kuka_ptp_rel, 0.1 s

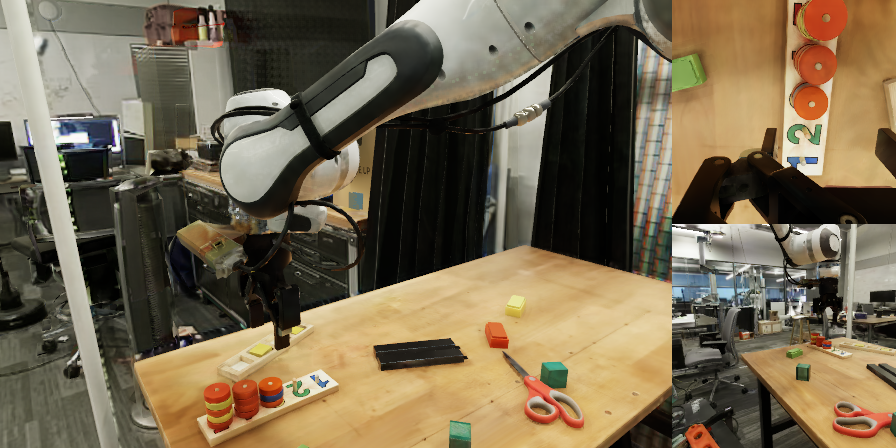R joints 5 18 6 -105 -4 125 110, 630 111 124, 2 0 -100, 99 -14 2, 70. Camera 123 459 447, 70 -67 -25, -70 -71 -2

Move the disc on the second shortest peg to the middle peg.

PTP_REL {A1 0.02, A2 -0.03, A3 -0.03, A4 -0.01, A5 0.01, A6 0.00, A7 0.22}
